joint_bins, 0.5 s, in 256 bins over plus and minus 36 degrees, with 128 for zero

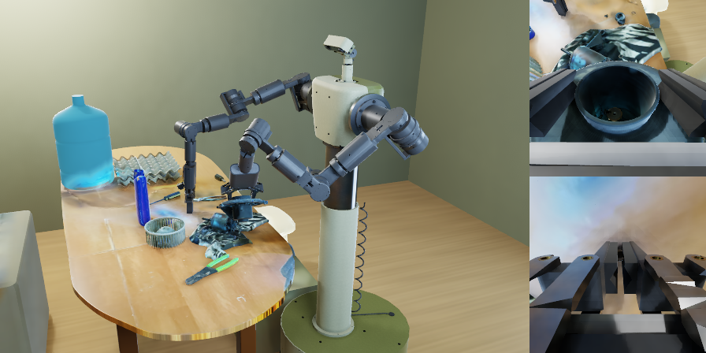R joints -20 88 41 -23 46 83 36, 586 -250 17, 6 1 -100, -35 -94 -3, 4. L joints -134 -104 105 -85 -44 114 54, 460 90 186, -11 -63 -77, -98 17 0, 73. Camera 944 1678 871, -32 -88 -34, -94 34 0

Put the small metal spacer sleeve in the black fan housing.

119 92 131 65 160 146 129 0 128 128 128 128 128 128 128 105
